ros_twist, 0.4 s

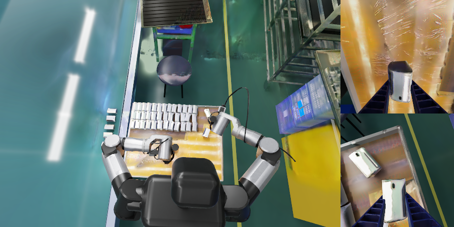R 466 -245 76, 38 -13 -91, -31 -95 1, 34. L 229 73 78, 0 0 -100, 100 0 0, 36. Camera 68 48 1319, 34 2 -94, 4 -100 -1

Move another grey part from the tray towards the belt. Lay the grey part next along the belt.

right_twist: {linear: {x: 0.000, y: 0.000, z: 0.005}, angular: {x: 0.00, y: 0.00, z: 0.00}}
right_gripper: {position: 0.027}
left_twist: {linear: {x: -0.001, y: -0.001, z: 0.006}, angular: {x: 0.00, y: 0.01, z: 0.00}}
left_gripper: {position: 0.027}
